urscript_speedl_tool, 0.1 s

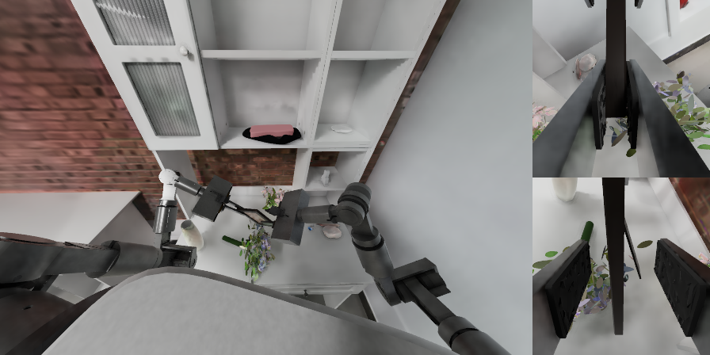R 3 471 372, -59 65 48, 32 -35 88, 41. L -95 485 409, 87 47 -14, -33 34 -88, 9. Base. Head 14 37. Camera 803, 0 60 80, 100 0 0

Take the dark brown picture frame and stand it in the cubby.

speedl(in_tool([0.003, -0.004, 0.016, 0.00, 0.00, 0.00]), a=5) # right
rq_move(156) # right
speedl(in_tool([0.000, 0.000, 0.000, 0.00, 0.00, 0.00]), a=5) # left
rq_move(255) # left
set_base([0.000, 0.000, 0.00])
set_head([0.00, 0.00])
